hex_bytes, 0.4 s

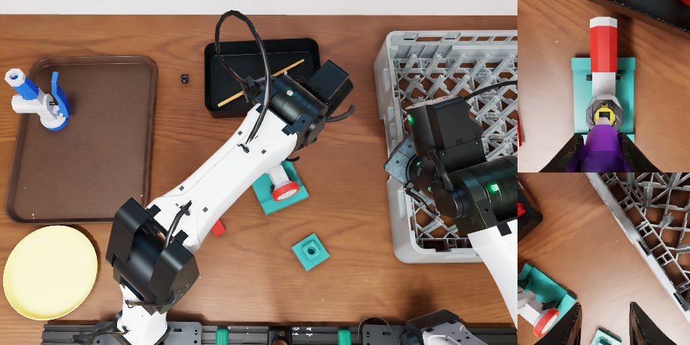R 236 646 245, 6 88 47, 81 23 -54, 28. L 22 711 318, -14 94 32, 91 0 41, 20. Camera 898, 0 94 34, 100 0 0

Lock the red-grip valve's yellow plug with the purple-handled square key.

800800800800800800B147D18028867FB7DB7F7E8B
